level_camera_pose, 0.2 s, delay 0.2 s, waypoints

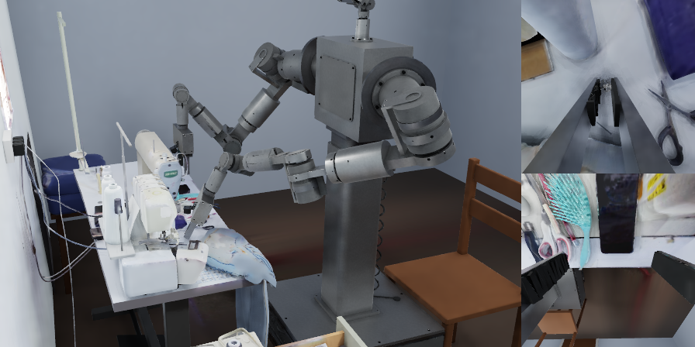R -314 792 2242, -2 100 1, -36 -1 93, 96. L -250 886 1818, -46 89 -2, -3 1 100, 12. Camera 904, 0 34 94, 100 0 0
R422698811498600501464499593096 L437721705454589498497501600012

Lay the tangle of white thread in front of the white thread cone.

L437721705455589498497500600036
